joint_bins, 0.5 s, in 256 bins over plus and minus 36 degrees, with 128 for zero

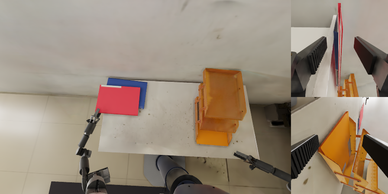R joints -144 60 128 -98 120 83 159, 196 -403 81, 42 81 -40, 20 35 92, 73. L joints -85 -71 71 -32 37 -75 -126, 473 616 17, 94 -34 0, 0 1 100, 48. Camera 265 226 1119, 29 2 -96, 4 -100 0

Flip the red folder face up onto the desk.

128 128 128 128 128 128 128 255 129 128 127 126 128 129 128 0
